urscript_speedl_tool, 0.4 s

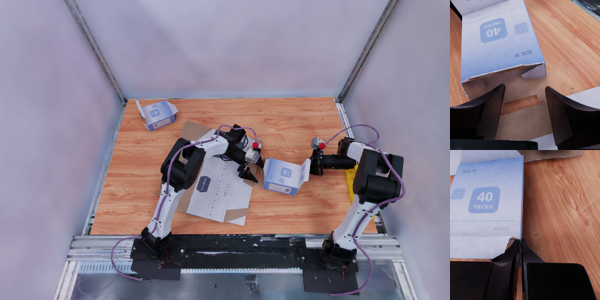R 304 908 476, -90 39 20, 28 16 94, 2. L 127 910 452, 83 29 -48, -51 7 -85, 62. Camera 953, -2 85 53, 100 2 0

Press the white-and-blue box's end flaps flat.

speedl(in_tool([0.001, 0.001, -0.001, 0.00, 0.00, -0.01]), a=5) # right
rq_move(255) # right
speedl(in_tool([0.008, 0.002, 0.036, -0.04, 0.00, 0.01]), a=5) # left
rq_move(77) # left
